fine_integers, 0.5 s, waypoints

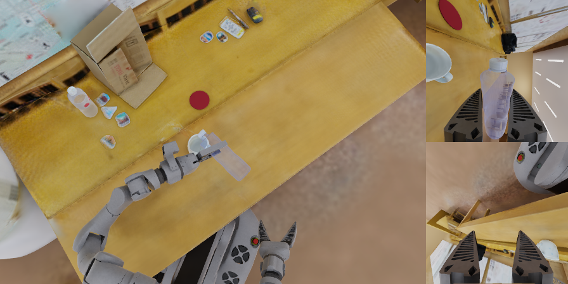R 359 -251 141, 76 5 -64, -28 92 -26, 119. L 535 54 233, 74 -62 -27, 16 -22 96, 81. Camera 210 -47 1533, 25 10 -96, 36 -93 0
35868,-25054,14102,-4728,22261,-1484,11870,53499,5420,23286,17353,7488,6488,8077

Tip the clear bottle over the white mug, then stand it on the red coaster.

35869,-25055,14103,-4728,22261,-1484,11934,53656,7347,20860,16683,9198,5191,4060
